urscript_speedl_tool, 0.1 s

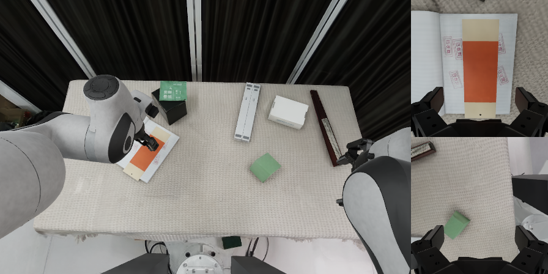R 315 531 98, 0 100 0, -21 0 -98, 85. L -200 737 267, 0 100 1, 85 0 -52, 85. Camera 854, 1 93 36, 100 -2 0

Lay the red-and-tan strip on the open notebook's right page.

speedl(in_tool([0.000, 0.000, 0.000, 0.00, 0.00, 0.00]), a=5) # right
rq_move(0) # right
speedl(in_tool([-0.003, 0.001, 0.003, 0.00, 0.00, 0.00]), a=5) # left
rq_move(0) # left
